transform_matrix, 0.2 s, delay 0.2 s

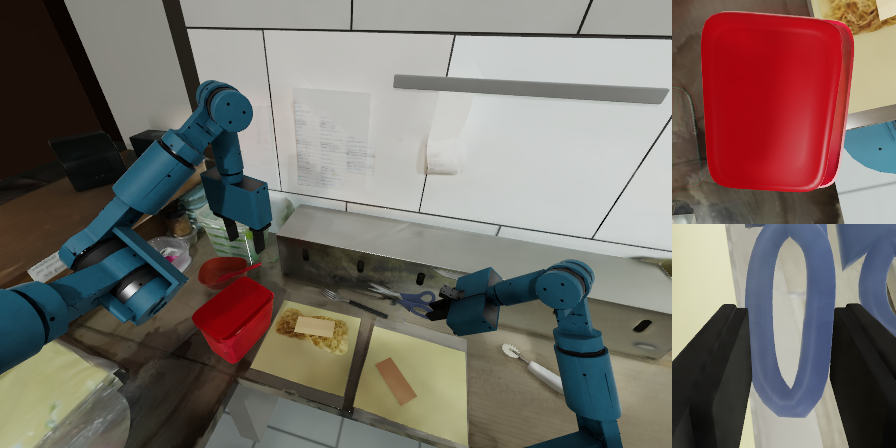R 512 -240 106, 35 53 -77, 88 -47 8, 23. L 563 200 281, 1 1 -100, -51 -86 -1, 72. Base. Camera 58 1 689, 81 0 -58, 0 -100 1
right matrix: 0.319 0.879 0.353 0.512 0.706 -0.469 0.530 -0.240 0.632 0.080 -0.771 0.106; gripper: 0.023
left matrix: 0.860 -0.510 0.008 0.563 -0.510 -0.860 0.007 0.200 0.004 -0.010 -1.000 0.281; gripper: 0.072
base: 0.000 0.000 0.000

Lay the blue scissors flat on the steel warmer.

right matrix: 0.334 0.864 0.376 0.501 0.696 -0.496 0.520 -0.236 0.636 0.088 -0.767 0.202; gripper: 0.000
left matrix: 0.860 -0.510 0.008 0.563 -0.510 -0.860 0.008 0.200 0.003 -0.011 -1.000 0.280
base: 0.000 0.000 0.001
